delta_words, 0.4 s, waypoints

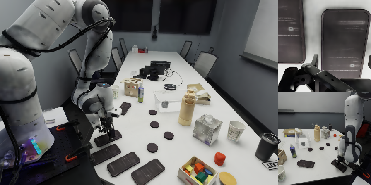R -169 637 704, 1 100 1, -58 0 82, 88. Camera 653, 1 43 90, 100 -3 0

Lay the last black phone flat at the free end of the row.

R right 3 up 50 away 21 ccw 2 open 1
